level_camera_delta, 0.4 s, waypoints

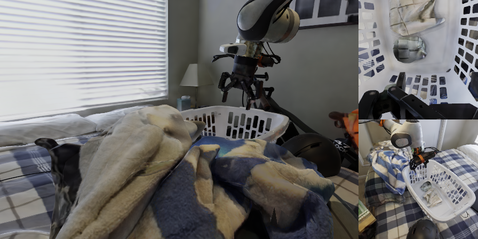R 197 160 801, -13 99 10, 75 16 -64, 89. Camera 484, 0 25 97, 100 -1 0

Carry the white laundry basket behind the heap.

R654514486501497500500
